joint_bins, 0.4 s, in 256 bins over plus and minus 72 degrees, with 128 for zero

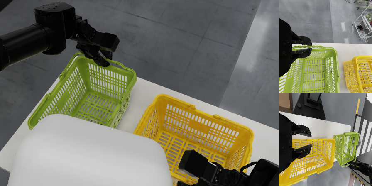R joints -74 -66 97 -134 -38 41 19, 350 -88 226, 19 53 -83, 98 -2 21, 40. L joints -79 40 -97 -49 14 2 -48, 648 327 196, 33 -21 -92, -94 -1 -34, 9. Camera 30 -105 1075, 51 25 -83, 44 -90 0

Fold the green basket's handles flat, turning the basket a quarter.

128 128 128 128 128 128 128 111 128 128 128 128 128 128 128 0
